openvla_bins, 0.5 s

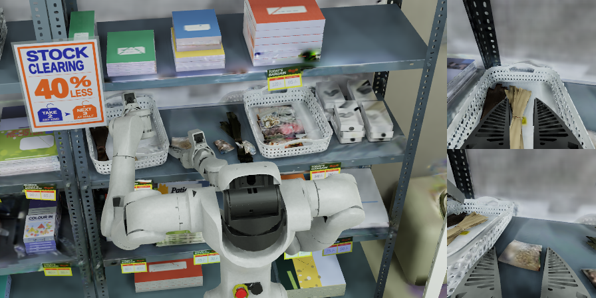R -141 -20 2327, -37 -29 88, 92 -25 31, 97. L -326 -93 2270, -25 -6 97, 95 -19 24, 48. Base. Camera 1451, 0 -78 -62

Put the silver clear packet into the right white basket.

127 127 128 130 128 128 210 128 128 128 128 128 128 106 128 128 128
